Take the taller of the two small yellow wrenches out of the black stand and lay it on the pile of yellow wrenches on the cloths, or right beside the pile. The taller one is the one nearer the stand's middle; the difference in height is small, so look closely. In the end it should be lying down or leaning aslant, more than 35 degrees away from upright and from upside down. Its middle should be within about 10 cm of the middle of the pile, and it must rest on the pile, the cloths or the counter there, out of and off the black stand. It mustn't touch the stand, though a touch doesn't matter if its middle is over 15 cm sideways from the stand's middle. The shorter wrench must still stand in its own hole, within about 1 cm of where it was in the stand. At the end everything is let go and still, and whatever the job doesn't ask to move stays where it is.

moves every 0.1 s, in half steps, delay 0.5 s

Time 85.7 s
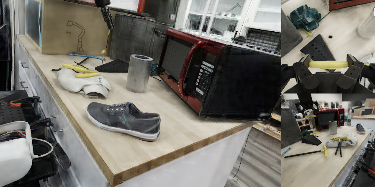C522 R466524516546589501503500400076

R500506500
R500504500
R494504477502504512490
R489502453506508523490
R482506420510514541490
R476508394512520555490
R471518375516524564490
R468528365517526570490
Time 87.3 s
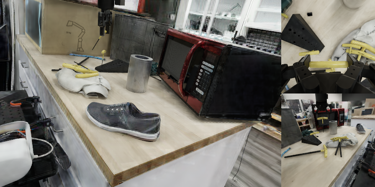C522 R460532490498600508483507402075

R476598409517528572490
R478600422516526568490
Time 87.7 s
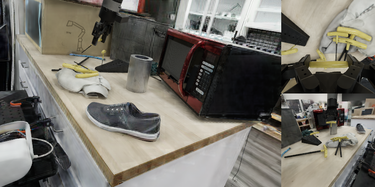C522 R456542474468593517470507405075

R492572477506510527490
R496564486504506516490
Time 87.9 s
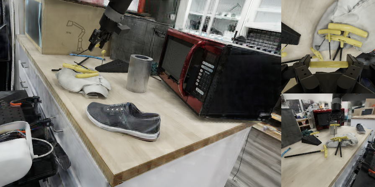C522 R454549468454586523463505407075

R499554492503504508490
R499546496
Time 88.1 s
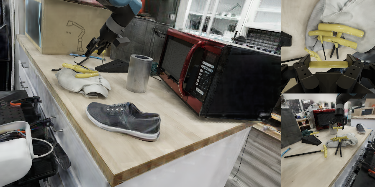C522 R453555464444578528458502409075

R502536498
R502528500
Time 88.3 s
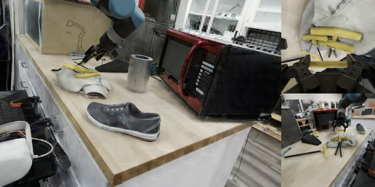C522 R453560462439573531455501410075

R502518500
R502510500
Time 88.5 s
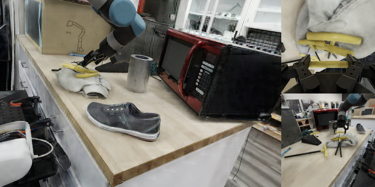C522 R452563461437571532455500411075

R500506500
hold
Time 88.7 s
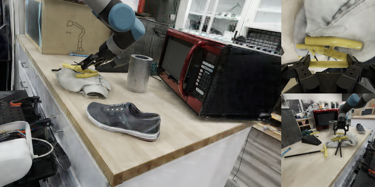C522 R452566461437571532454500411075

hold
hold
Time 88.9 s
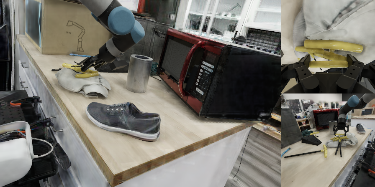C522 R452568461437571533454500411075

hold
hold
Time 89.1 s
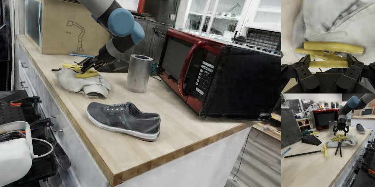C522 R452568461437571533454500411075

R500500500500500500514
R500500500500500500510
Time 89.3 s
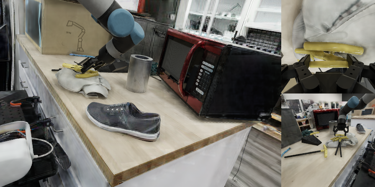C522 R452568461437571533454500411075

R500498500500500500510
R500498500500500500510
R506476497500500500510
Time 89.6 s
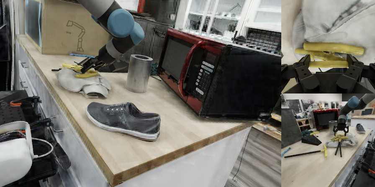C522 R452568461437571533454500411075

R511452494
R521412491
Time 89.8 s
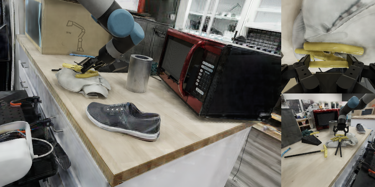C522 R452568461437571533454500411075

R530378487
R532372485
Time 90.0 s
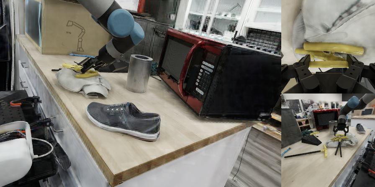C522 R452568461437571533454500411085

R532374485
R523406489
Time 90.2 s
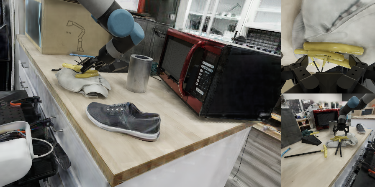C522 R452567460437570533454500411085

R515436494
R510462497
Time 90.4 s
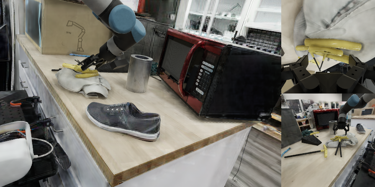C522 R454562460437570533454500411085

R506478499
R504486499
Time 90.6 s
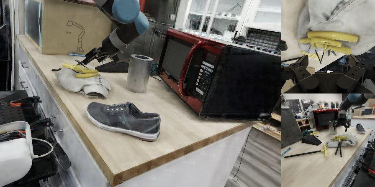C522 R456555459437570533454500411085

R504490499
R502494500
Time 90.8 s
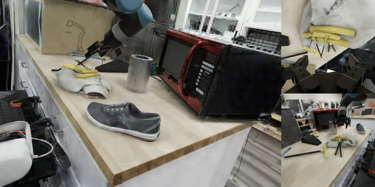C522 R457549458437570533454500411085

hold
hold
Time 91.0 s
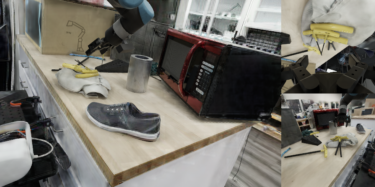C522 R457548458437570533454500411085

hold
hold
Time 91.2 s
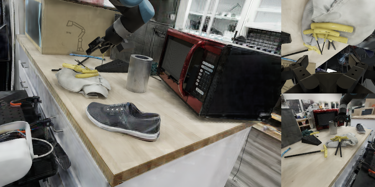C522 R457547458437570533454500411085

hold
hold
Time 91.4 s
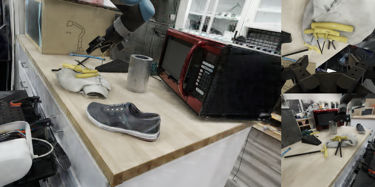C522 R458546458437571533454500411085

hold
hold
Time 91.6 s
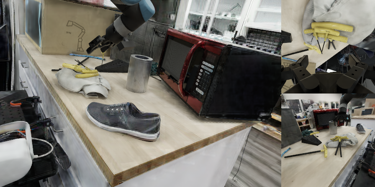C522 R458546458437571533454500411085

hold
hold
